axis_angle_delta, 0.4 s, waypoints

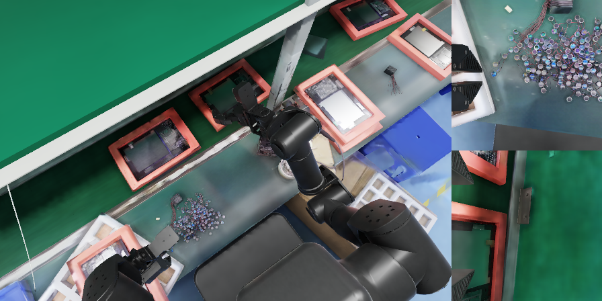R 589 -224 137, 80 13 -58, 16 -99 0, 108. L 253 230 70, 0 -4 -100, -99 -13 1, 13. Camera 207 20 924, 26 -18 -95, -56 -83 0

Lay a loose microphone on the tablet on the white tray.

left position: 0.9 -1.9 -1.8; rotation: -0.10 -0.11 0.99 5.0; gripper: 1.4
